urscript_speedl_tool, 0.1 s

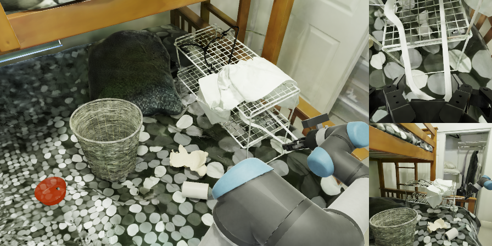R 408 862 676, -31 80 51, 90 7 42, 70. Camera 1106, 0 74 67, 100 0 0

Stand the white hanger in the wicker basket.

speedl(in_tool([-0.008, 0.053, -0.022, 0.39, -0.01, 0.19]), a=5)
rq_move(164)
